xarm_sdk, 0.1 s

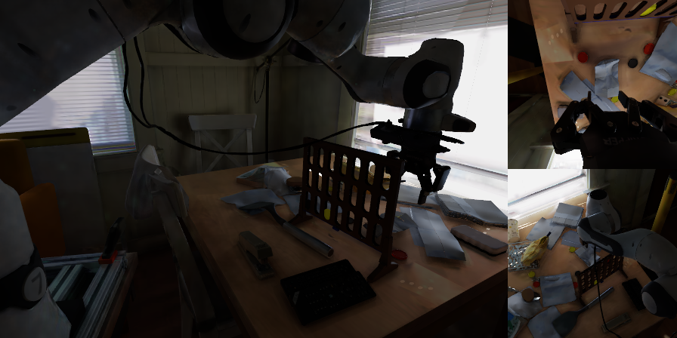R 754 236 115, 1 7 -100, -32 94 6, 66. Camera 277 -326 392, 16 94 -31, 99 -16 0
arm.set_servo_cartesian([754.1, 235.7, 115.0, 176.5, 1.9, -161.2])
arm.set_gripper_position(641)

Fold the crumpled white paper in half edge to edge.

arm.set_servo_cartesian([761.0, 230.0, 77.0, 177.1, 2.8, -160.7])
arm.set_gripper_position(422)
